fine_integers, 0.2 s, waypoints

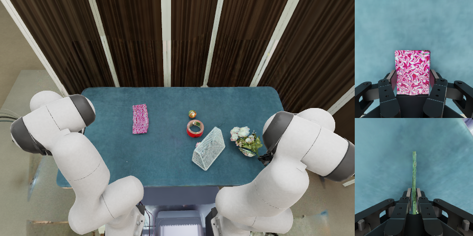R 321 -446 59, 27 28 -92, -70 72 1, 8. L 375 583 15, 0 0 -100, -100 -7 0, 53. Camera -152 26 1131, 55 0 -83, 3 -100 3
32105,-44560,5881,-10372,25616,2258,770,37524,58324,1517,22921,-21463,80,5337

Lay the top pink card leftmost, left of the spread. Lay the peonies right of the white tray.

31498,-44876,4481,-10434,25773,1915,0,37526,58325,1520,22907,-21474,91,5353
